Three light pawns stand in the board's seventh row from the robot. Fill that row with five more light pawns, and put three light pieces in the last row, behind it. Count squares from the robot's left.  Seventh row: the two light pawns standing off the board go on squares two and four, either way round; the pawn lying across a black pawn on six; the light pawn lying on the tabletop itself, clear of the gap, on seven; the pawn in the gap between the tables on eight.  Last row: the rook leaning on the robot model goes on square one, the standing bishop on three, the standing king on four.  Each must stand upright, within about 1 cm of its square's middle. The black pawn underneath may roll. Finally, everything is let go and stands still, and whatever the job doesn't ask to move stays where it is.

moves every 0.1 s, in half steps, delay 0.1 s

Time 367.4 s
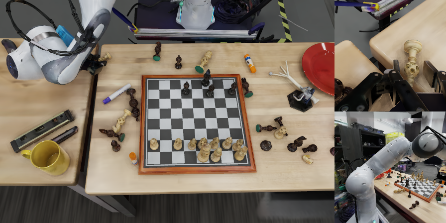C563 R438709412556561557571500430032e488614431

R498502501500500500473
R498502501500500500479
R498502501500500500479
R498502501500500500479
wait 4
R500492500
R500482500
R513462484
R524442467499498498490
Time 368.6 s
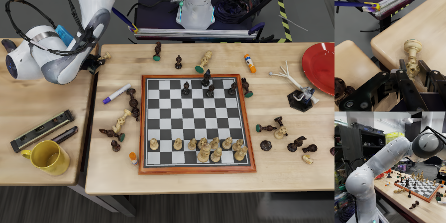C563 R438708412556561557572500430021e488614431

R548432439485490489490
R565426416473482481490
R579426404457474471490
R585428399448470463490
R586426404442466460490
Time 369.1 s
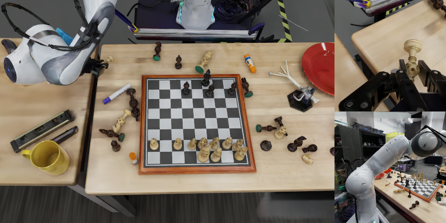C563 R445700400555563555578484440021e490611431

R583424406440464459490
R581422410438462461490
R580418412438462461490
R577416414438460461490
R577414417436460462490
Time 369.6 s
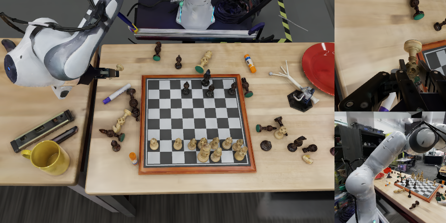C563 R458689382557569545582449474021e494606433

R575412418435458463490
R575410418436458465490
R575410418436456468490
R575410418434456469490
R575412418436456470490
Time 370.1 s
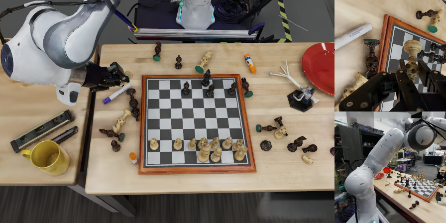C563 R470675365560573533570432521021e496602434

R574414417434454472490
R572416415434454475490
R573420412434454477490
R574424408432454479490
R576430404431454480490
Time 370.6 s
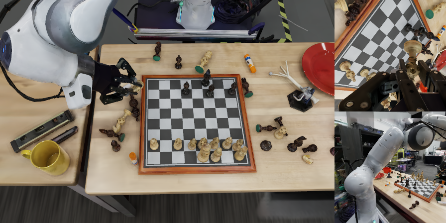C563 R482661349563574522547441565021e498600434

R578444400432454481490
R578458397432454484490
R574498398433454486490
R571534404433454486490
R560570423436454489490
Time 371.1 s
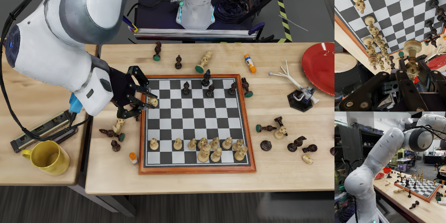C563 R494653332565576509519473594021e500601432

R550592442438456489490
R541600465447462490490
R534596482454468492490
R529582494471480493490
R526570499482488494490
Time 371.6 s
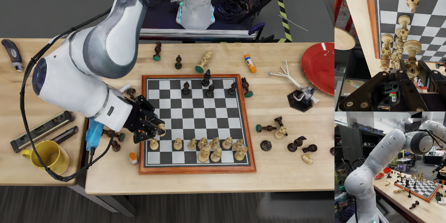C563 R499669322566575501494504600021e500603430

R524548501489496493490
R523534502493498495490
R521516500493500495490
R521504500495500497490
R520498499496500495490
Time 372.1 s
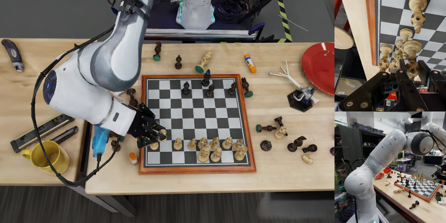C563 R499680322566575499489510599021e500604430

R520496502496500495490
R520496502
R520496502
R517496501
R511496504
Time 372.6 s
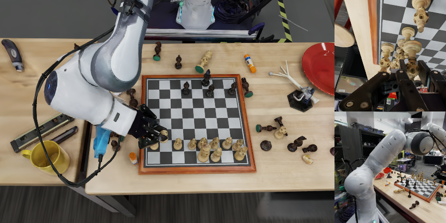C563 R501680322568574498489512599021e500604430

R507496505
R504496505
hold
hold
hold
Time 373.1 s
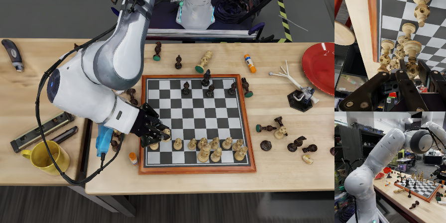C563 R502679322568573498489513599021e500602431

R496504498
R497504497
R499502498
R500502497
hold
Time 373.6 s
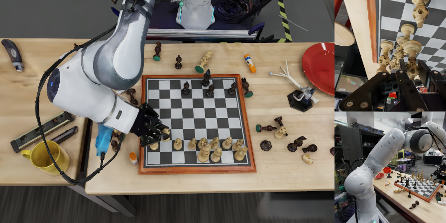C563 R502680323568573498489513599021e500602431

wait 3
R497508497
R499516496
R499538496
R500558497503500497490
R502554499
R500554497
R500548497
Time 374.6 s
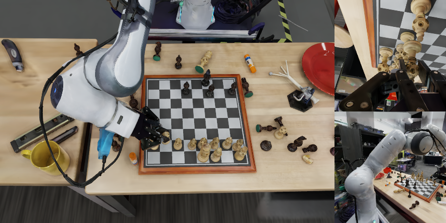C563 R502686322568573498490512599021e500604430

R500540497
R499536498
R499526498
R500522500
R500522500
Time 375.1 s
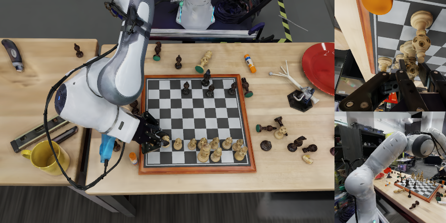C563 R502692322569573498490512599021e499607428

R500522500
R500524500
R500524500
R501522502
R500516503
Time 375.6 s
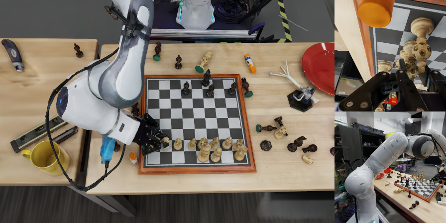C563 R502695322569573498490512599021e499608428

R500512503
R498508501
R500508500
R500506500
R500506500
hold
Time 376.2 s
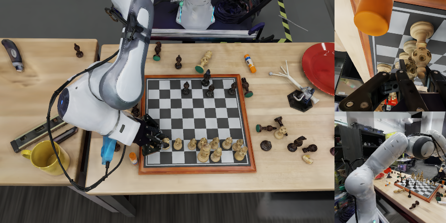C563 R502697322569573498490512599021e499608427

hold
hold
hold
R498500501501500502514
R498500501501500502513
R498500501501500502513
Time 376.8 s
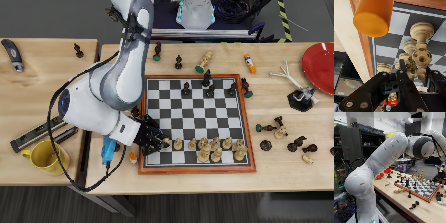C563 R502697322569573499490511599025e499609427

R500500500502502499506
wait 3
R502496499
R500496497
R500496497
R500496497
R497488497
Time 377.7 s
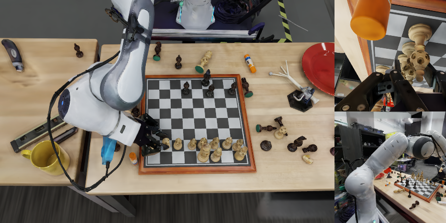C563 R502698322568573499490511599034e499609427

R495480497
R487454500
R484432506
R486414514
R491402523
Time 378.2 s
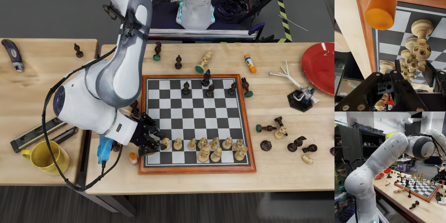C563 R500693321568573498491511599034e498608428

R498416541
R504434557
R507452567
R509462576
R513468568
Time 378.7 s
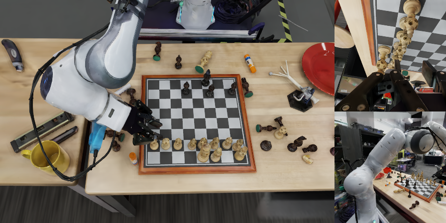C563 R497680325568573498491511599034e499602432

R512472558
R513478544
R514484535497494497500
R513488528497494497500
R512490524497494497500
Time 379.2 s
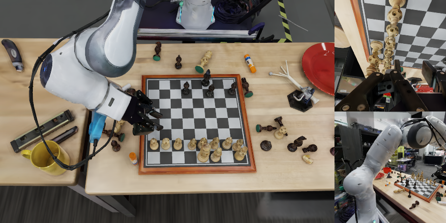C563 R497677330568574498492510599034e500597436

R510490521497496497500
R508490522
R506490519
R504492515
R502496509
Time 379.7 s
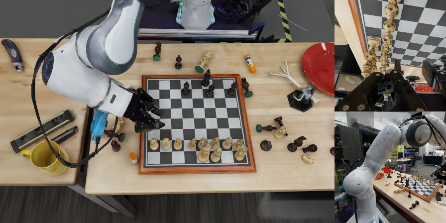C563 R499677333569573499491511599034e501595437

hold
hold
R497504497
R497502497
R497502497
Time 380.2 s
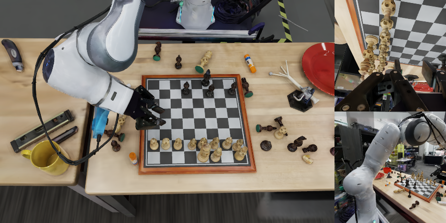C563 R499676334569573499490511599034e501594438

R499502496
R499502496
R499502496
R499502496
R499502496
R499502496
R499500496
R499500496
R499500496
R499500496
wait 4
